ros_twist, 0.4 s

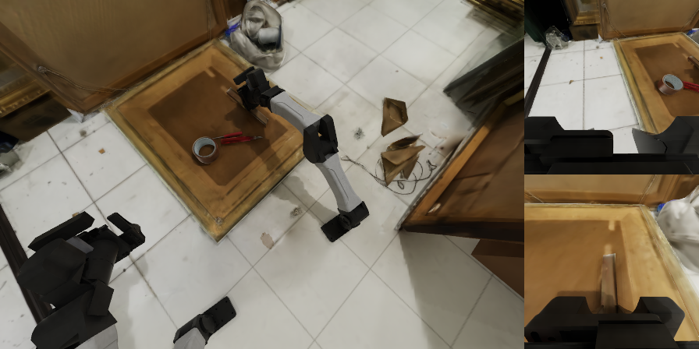R 664 -264 46, 77 14 -63, 18 -98 0, 23. L 334 315 236, 75 1 -66, 1 -100 -1, 74. Camera 120 14 780, 28 -19 -94, -55 -84 1

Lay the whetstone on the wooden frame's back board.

right_twist: {linear: {x: 0.000, y: 0.000, z: -0.016}, angular: {x: 0.00, y: 0.01, z: 0.00}}
right_gripper: {position: 0.000}
left_twist: {linear: {x: 0.000, y: 0.000, z: 0.000}, angular: {x: 0.00, y: 0.00, z: 0.00}}
left_gripper: {position: 0.074}
